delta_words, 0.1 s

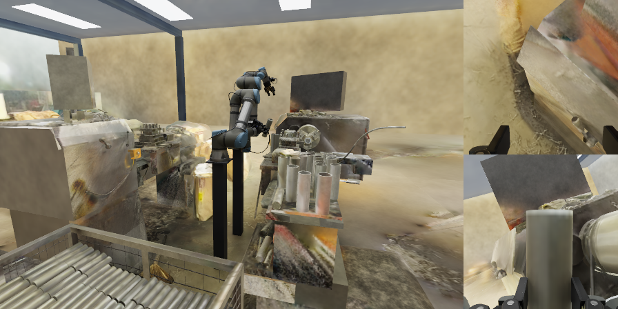R 301 249 2201, 71 -11 69, 67 39 -63, 43. L 444 -23 2892, 43 88 20, 47 -3 -88, 87. Camera 1384, 0 22 98, 100 0 0

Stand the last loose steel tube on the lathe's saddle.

R left 19 down 28 near 23 cw 9 tipright 7 close 41 L right 0 tipaway 0 open 1
